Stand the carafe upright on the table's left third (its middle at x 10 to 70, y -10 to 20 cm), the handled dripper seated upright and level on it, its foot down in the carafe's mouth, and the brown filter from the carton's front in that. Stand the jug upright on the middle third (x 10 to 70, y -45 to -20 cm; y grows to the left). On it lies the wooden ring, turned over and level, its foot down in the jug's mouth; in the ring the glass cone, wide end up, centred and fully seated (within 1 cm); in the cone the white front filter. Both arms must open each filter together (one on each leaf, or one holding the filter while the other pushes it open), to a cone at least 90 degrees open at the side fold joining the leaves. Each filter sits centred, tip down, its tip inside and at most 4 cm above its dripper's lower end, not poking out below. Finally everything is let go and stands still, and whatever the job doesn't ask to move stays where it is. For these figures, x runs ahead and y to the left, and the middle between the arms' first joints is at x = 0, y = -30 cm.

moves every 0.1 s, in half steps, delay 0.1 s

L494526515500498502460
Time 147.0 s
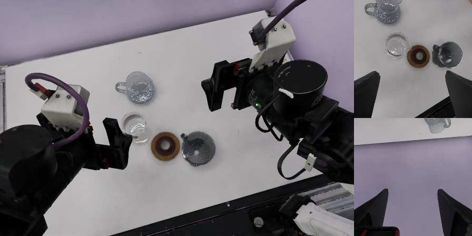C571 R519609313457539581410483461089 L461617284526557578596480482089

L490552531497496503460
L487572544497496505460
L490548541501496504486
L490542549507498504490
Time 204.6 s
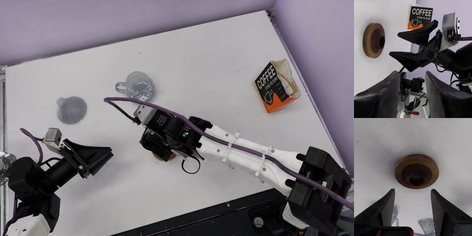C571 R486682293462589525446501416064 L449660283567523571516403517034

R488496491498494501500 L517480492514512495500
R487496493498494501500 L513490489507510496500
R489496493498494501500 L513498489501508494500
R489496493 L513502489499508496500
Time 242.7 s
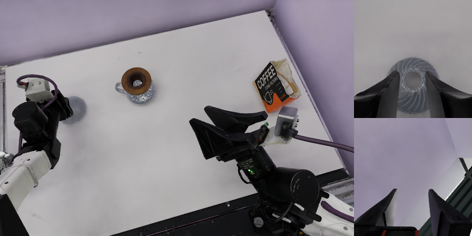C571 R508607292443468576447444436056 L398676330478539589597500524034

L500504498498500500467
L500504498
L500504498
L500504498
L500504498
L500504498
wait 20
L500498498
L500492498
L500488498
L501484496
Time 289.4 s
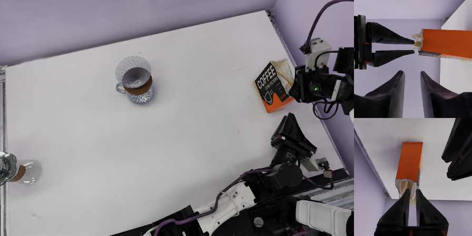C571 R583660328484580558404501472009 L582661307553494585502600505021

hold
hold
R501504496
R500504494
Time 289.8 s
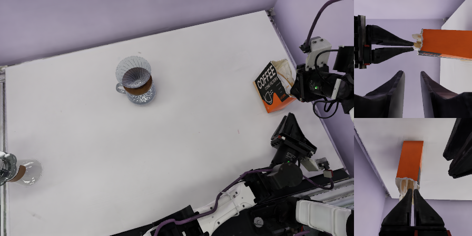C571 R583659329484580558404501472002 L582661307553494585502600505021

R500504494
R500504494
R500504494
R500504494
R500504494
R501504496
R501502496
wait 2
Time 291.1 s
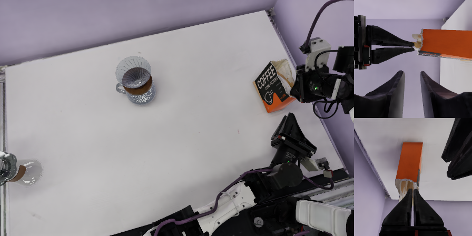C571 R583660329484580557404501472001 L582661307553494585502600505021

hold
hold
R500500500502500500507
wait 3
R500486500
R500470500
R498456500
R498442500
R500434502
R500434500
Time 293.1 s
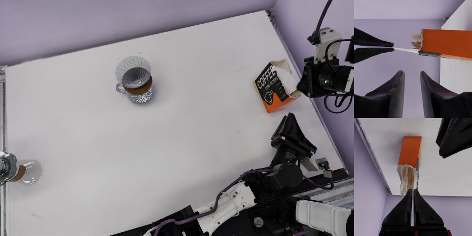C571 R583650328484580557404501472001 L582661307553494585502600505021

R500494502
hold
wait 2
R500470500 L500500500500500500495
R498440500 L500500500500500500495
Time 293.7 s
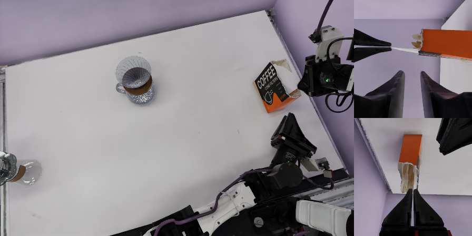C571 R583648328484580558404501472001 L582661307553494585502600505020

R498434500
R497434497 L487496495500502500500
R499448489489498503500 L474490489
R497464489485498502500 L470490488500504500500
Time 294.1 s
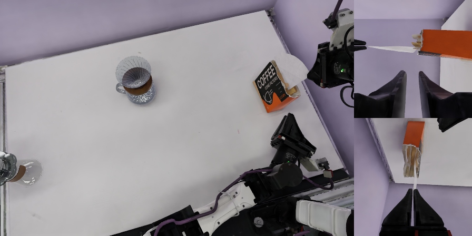C571 R583634329485577563404504472001 L581662307553496585501600505016

R487462484491492502500 L454472480501508496500
R475462477498486500500 L441468473501510494500
R478476480498488500500 L452484477501510496500
R466484479511478499500 L448472478504510491500
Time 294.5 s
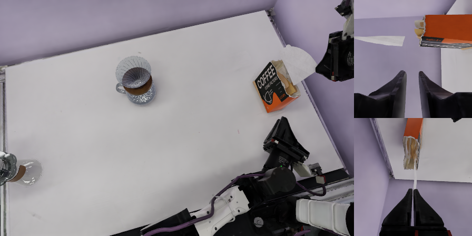C571 R583625328484576563404504471001 L574658303555499584497600503016

R453494474519470497500 L442474477504512491500
R458498477519474497500 L452502479500510498500
R453492484528470497500 L446492478501512496500
R452490496536468495500 L442480475501514494500
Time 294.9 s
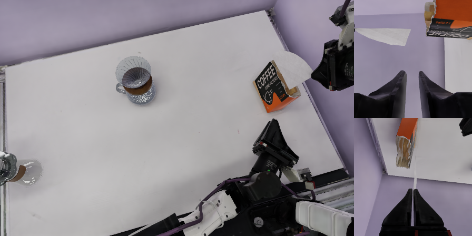C571 R578623323478573565408507462001 L565653300557497582500600505016

R462504503526472496500 L451498475499512498500
R456500501530470495500 L446488476499512496500
R453490505536468495500 L445482474500512494500
R460502504528472495500 L453506476499512498500
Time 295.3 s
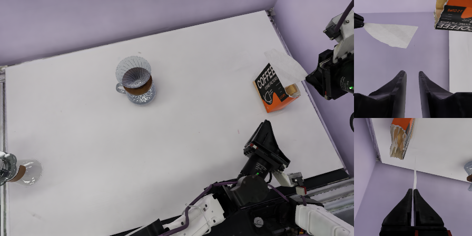C571 R572622320471565571413513453001 L557647297560495580501600505016

R455494499532470496500 L446500476499512498500
R452488500538466495500 L443494473499514496500
R460500504530472497500 L453510476496512499500
R453496498532470496500 L447498474497512497500
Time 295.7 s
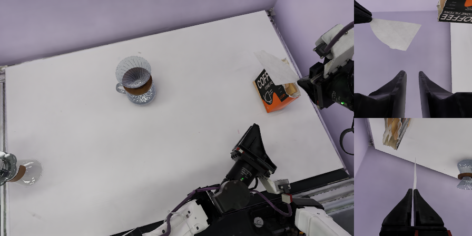C571 R566621316463555575420522444001 L548644293563496577500600505016

R451490500538468495500 L445494472499514498500
R456500501530472495500 L453512474496512501500
R453494496532470496500 L447508474496512501500
R451488498536468495500 L445502472496514499500
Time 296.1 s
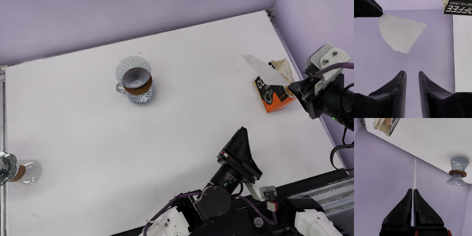C571 R560620314454546576428531438001 L539638290566494575502600506016

R458498502528474495500 L455520474495512503500
R453498496532470496500 L449514475496512501500
R452492496536468495500 L447510472496514501500
R459500498530474495500 L457528475493512504500
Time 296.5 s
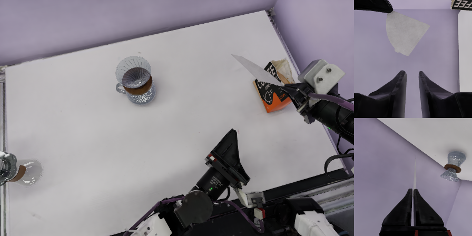C571 R555618311445536576436541435001 L531634286569493572504600507016

R454496493532472496500 L449518473493512504500
R450492493536468495500 L448516470493514504500
R457500497528474497500 L459538475489512510500
R454498493532472496500 L453536476489514510500
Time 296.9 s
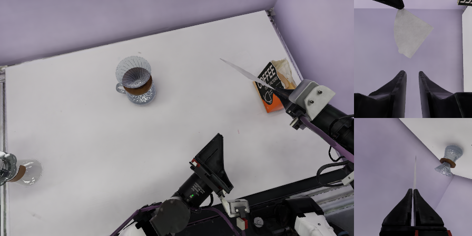C571 R549618308436527572446551433001 L521628282571490570506599508016

R451494492536470497500 L454536472489516510500
R458500493530474495500 L463554476486514513500
R455498491532472496500 L457544475487514511500
R452494488536470495500 L456538472487514511500
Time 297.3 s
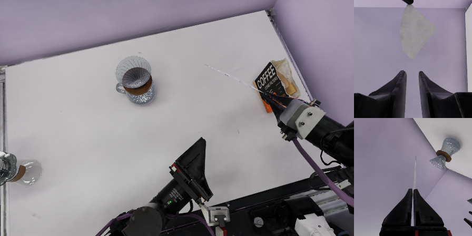C571 R543616305428518567455561435001 L512623279573488567507599510016

R443500481540466496500 L440544466486516515500
R439498478543462494500 L432538466486516515500
R439492478547462495500 L437538463484518514500
R439490478547462495500 L443548465481520516500
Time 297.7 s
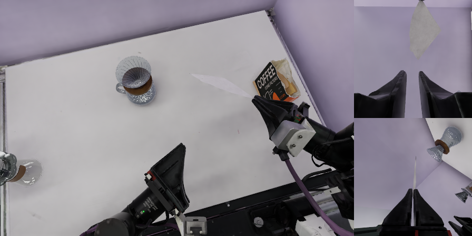C571 R536616302418509556466572439001 L500616274576486564509599512016

R438494476547462495500 L447560466479522519500
R439492474549462496500 L450566469476522521500
R440494474549464496500 L452566469474522520500
R440498474547464495500 L456568470472524520500
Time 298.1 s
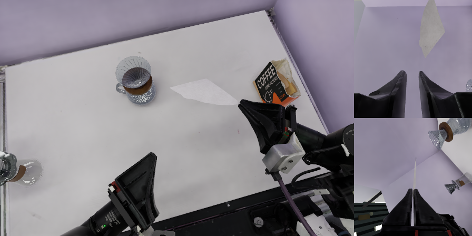C571 R527613297409500541478584451001 L486609268578484560509598515016

R440498474547464495500 L455568474470524519500
R440504476545464495500 L457566475469524517500
R456510485532474496500 L483566485470524513500
R459510483534474496500 L501554494470526511500
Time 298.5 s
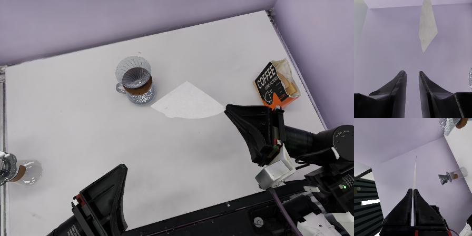C571 R519611292403495523487593466001 L473607262581487558505599516016

R455512480534474496500 L512538503473526508500
R451510475538470495500 L520530511476520506500
R451514475534472496500 L526530521478514505500
R459512481532476496500 L534542527477510502500
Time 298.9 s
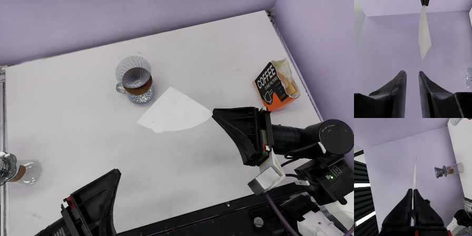C571 R512610289401495509493598479001 L472606260585491552503599513016

R472508487523484498500 L530546526479508503500
R478504490521486499500 L522542526481504503500
R479500493518488501500 L516536527483502502500
R477500492518488501500 L514534526485500502500
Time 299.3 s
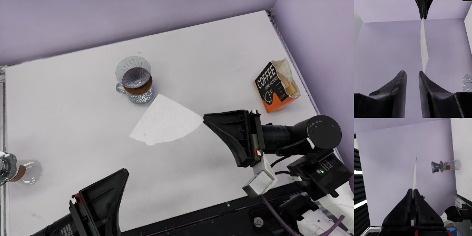C571 R509612287400496499496599489001 L475608260587493548503599510016

R475498492516488500500 L515534529485500502500
R477496492516488500500 L513532528485500502500
R477496492516488500500 L513530528485500502500
R482500497513492499500 L512528526487500501500
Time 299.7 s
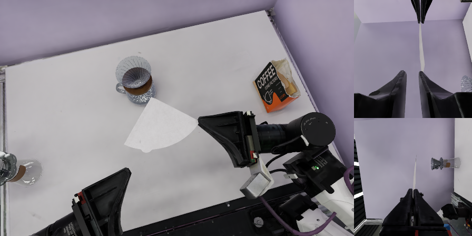C571 R506611285400496493497600495001 L476608261587494548502600509016

R488504499508494500500 L512528526487500501500
R491504502506498500500 L511530523487500501500
R493506502 L510532525487500503500
R493506504 L509530523487500503500
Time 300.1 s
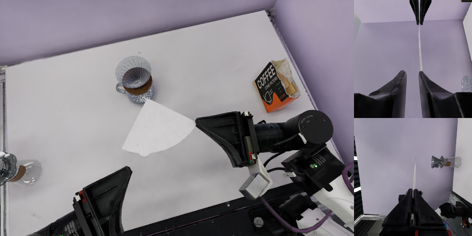C571 R505610284401497490497600500001 L476609262587494548502600508016

R493508504 L505522514491500502500
R493508504 L503508505
R497504505
hold
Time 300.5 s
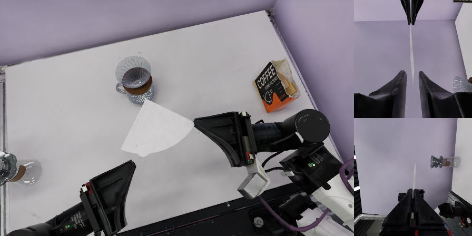C571 R504611285401497489497600500001 L477612264587498549501600503016

hold
hold
hold
hold
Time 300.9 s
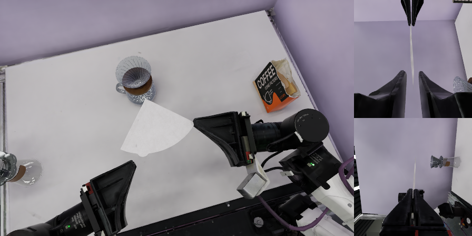C571 R504611285401497489497600501001 L477612264587498549501600503016

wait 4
L510500502499492498500
L517500506499484498500
L520500509499478498500
L506502516499476498500
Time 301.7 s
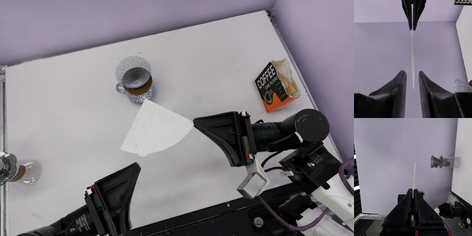C571 R504611285401497489497600501001 L481612263587497549502600503016

L495502528498478500500
L492502531500482500500
L498502531500488500500
L503498528500492500500
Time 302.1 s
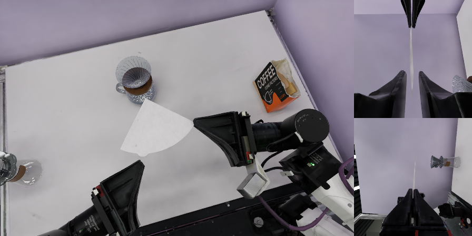C571 R504611285401497489497600501001 L481612265583497556502600502016

L503494519
L501488511
L500486506
R499500496 L499486504
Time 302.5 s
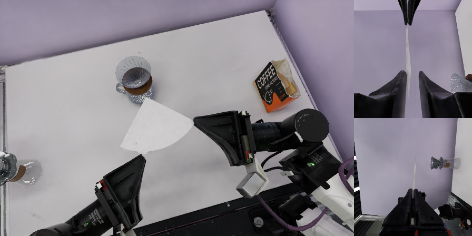C571 R504611285401497490497600501001 L482613268582498558502600501016

R499500496 L499488504
L501488504
L500488502
L500490502
L500494500
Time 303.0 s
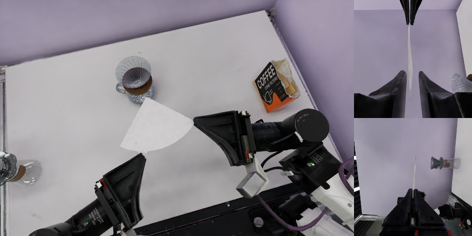C571 R504611285401497490497600501001 L482612268582497558502600502016

hold
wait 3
L504498501
L507496504
L507496504
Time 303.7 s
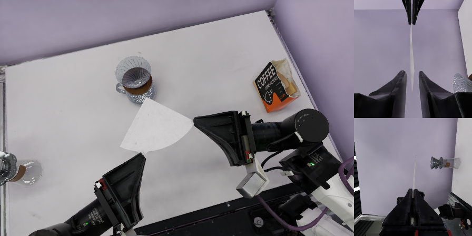C571 R504611285401497490497600501001 L482612268581497558502600502016

L503498503
hold
hold
hold
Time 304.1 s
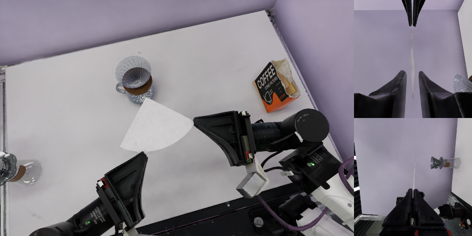C571 R504611285401497490497600501001 L483611269582497558502600502016

L500500502502500500490
L500500502502500500490
L500500500502500500494
hold
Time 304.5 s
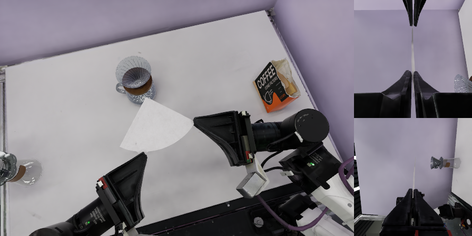C571 R504611285401497490497600501001 L483611269581496558503600503002

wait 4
L500504500
L500504500
L500504500
L500504502
L500506502
L500506500
L500504500
L500504500
L500506502
L500506500
L500506500
L500506500
L500506502
L500506500
L500506500
L500504500
L500504502
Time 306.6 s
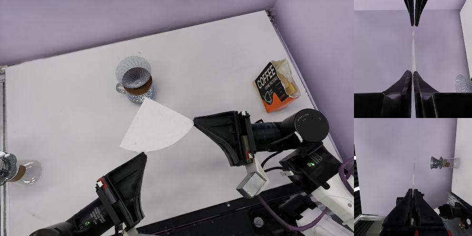C571 R504611285401497490497600500001 L483611269581496558503600504002

hold
hold
L500502500498500501496
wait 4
L500502500498500501505
hold
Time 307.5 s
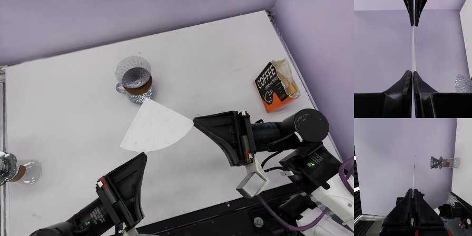C571 R504611285401497490497600500001 L483611269581496558502600504001

hold
hold
hold
L500496500
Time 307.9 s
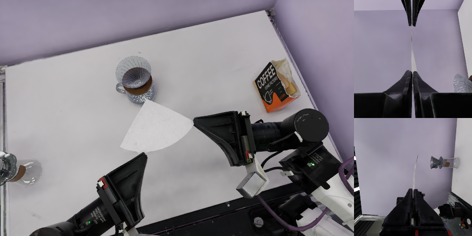C571 R504611285401497490497600500001 L483612269581497558502600503000

L500494500
L500494500
L500494500
L500494500
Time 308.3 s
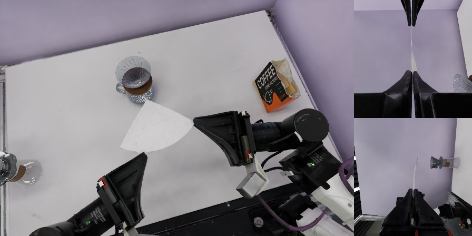C571 R504611285401497490497600500001 L483612269582498558501600502000

L500494500
L500494500
L500496500
L500496500
L500496500
L500496500
L500496500
L500496500
L500496500
L500496500
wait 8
L500496500498500491500
L500492500494500484500
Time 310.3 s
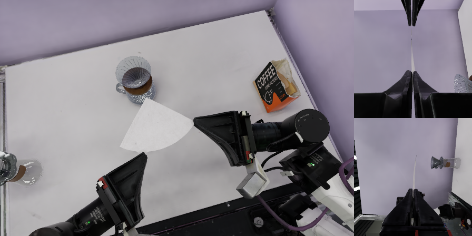C571 R504611285401497490497600501001 L483611269581497558502600502000

L500490500491500477500
R500504502 L498490500490500475500
R500506502 L498490500489498470500
R500508502 L498492500489498468500
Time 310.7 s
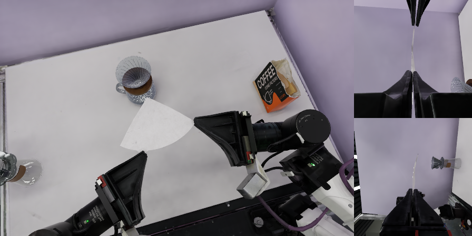C571 R504610285401497490496600502001 L483610269581493558510599498000

R500508502 L498492500488496468500
R500506502 L498490500488496466500
R500508502 L496490499492496473500
R500506502 L497492497497498481500
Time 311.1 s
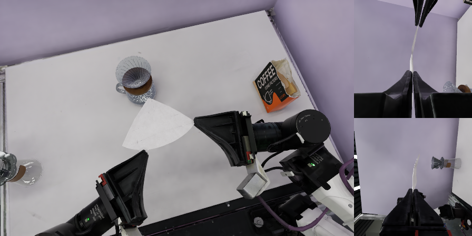C571 R504610285401497490496600502001 L484609269579488559522597491000

R500506502 L495492497501498488500
R500506502 L495492497502498490500
R500506502 L495494497504498493500
R500506502 L495494497504498493500
